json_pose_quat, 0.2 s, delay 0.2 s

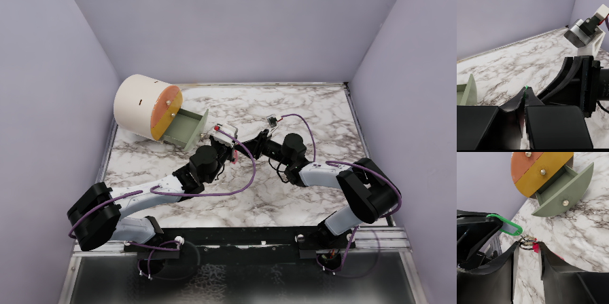R 295 -6 189, 52 85 -2, 63 -40 -67, 30. L 290 18 249, 87 -49 -2, -49 -87 0, 2. Camera -173 44 954, 50 -1 -87, -2 -100 0
{"right": {"position": [0.295, -0.006, 0.189], "rotation": [0.538, -0.706, -0.102, -0.449], "gripper": 0.030}, "left": {"position": [0.290, 0.018, 0.249], "rotation": [0.176, 0.692, -0.183, 0.676], "gripper": 0.002}}

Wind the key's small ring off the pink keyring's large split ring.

{"right": {"position": [0.304, -0.003, 0.188], "rotation": [0.538, -0.710, -0.085, -0.447], "gripper": 0.045}, "left": {"position": [0.291, 0.017, 0.251], "rotation": [0.176, 0.690, -0.182, 0.679], "gripper": 0.000}}
